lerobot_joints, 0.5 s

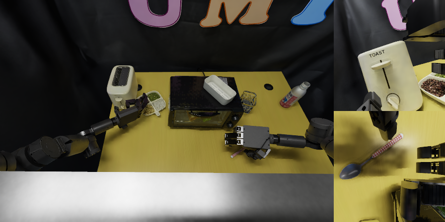R joints -84 64 -109 54 118 -75 42, 337 -353 72, 2 -1 -100, -65 -76 -1, 57, tips -59 -59 142, -74 -124 140, -49 -141 138, -6 -90 64. L joints -113 -90 -122 4 -86 -62 72, 580 234 101, 83 54 -15, 56 -81 18, 128, tips -62 48 147, -95 191 126, -73 218 119, -11 105 32. Torso joints 155. Base. Camera 61 0 836, 53 1 -85, 1 -100 0
{"right_j1.pos": -84.4, "right_j2.pos": 64.0, "right_j3.pos": -108.9, "right_j4.pos": 53.7, "right_j5.pos": 118.2, "right_j6.pos": -75.0, "right_j7.pos": 42.0, "right_grip.pos": 46, "right_thumb_x.pos": -59.1, "right_thumb_y.pos": -58.6, "right_thumb_z.pos": 141.7, "right_index_x.pos": -73.7, "right_index_y.pos": -123.9, "right_index_z.pos": 140.3, "right_middle_x.pos": -49.2, "right_middle_y.pos": -141.2, "right_middle_z.pos": 138.3, "right_ring_x.pos": -5.6, "right_ring_y.pos": -89.8, "right_ring_z.pos": 63.6, "left_j1.pos": -112.7, "left_j2.pos": -90.0, "left_j3.pos": -122.0, "left_j4.pos": 4.3, "left_j5.pos": -85.8, "left_j6.pos": -62.2, "left_j7.pos": 72.3, "left_grip.pos": 99, "left_thumb_x.pos": -62.3, "left_thumb_y.pos": 48.1, "left_thumb_z.pos": 146.6, "left_index_x.pos": -94.5, "left_index_y.pos": 191.4, "left_index_z.pos": 126.2, "left_middle_x.pos": -73.5, "left_middle_y.pos": 218.5, "left_middle_z.pos": 119.3, "left_ring_x.pos": -11.2, "left_ring_y.pos": 105.0, "left_ring_z.pos": 32.2, "t1.pos": 154.9, "forward.pos": 0.0, "left.pos": 0.0, "turn_left.pos": 0.0}

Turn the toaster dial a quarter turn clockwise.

{"right_j1.pos": -84.9, "right_j2.pos": 63.6, "right_j3.pos": -108.9, "right_j4.pos": 55.0, "right_j5.pos": 118.4, "right_j6.pos": -74.6, "right_j7.pos": 42.7, "right_grip.pos": 49, "right_thumb_x.pos": -59.1, "right_thumb_y.pos": -59.3, "right_thumb_z.pos": 141.2, "right_index_x.pos": -73.6, "right_index_y.pos": -123.8, "right_index_z.pos": 140.3, "right_middle_x.pos": -49.1, "right_middle_y.pos": -141.1, "right_middle_z.pos": 138.2, "right_ring_x.pos": -5.6, "right_ring_y.pos": -89.9, "right_ring_z.pos": 63.8, "left_j1.pos": -112.6, "left_j2.pos": -90.4, "left_j3.pos": -131.2, "left_j4.pos": 3.0, "left_j5.pos": -77.5, "left_j6.pos": -62.3, "left_j7.pos": 74.4, "left_grip.pos": 99, "left_thumb_x.pos": -61.5, "left_thumb_y.pos": 48.0, "left_thumb_z.pos": 146.5, "left_index_x.pos": -94.7, "left_index_y.pos": 191.7, "left_index_z.pos": 126.1, "left_middle_x.pos": -73.6, "left_middle_y.pos": 218.7, "left_middle_z.pos": 119.2, "left_ring_x.pos": -11.2, "left_ring_y.pos": 105.0, "left_ring_z.pos": 32.3, "t1.pos": 152.1, "forward.pos": 0.0, "left.pos": 0.0, "turn_left.pos": 0.0}
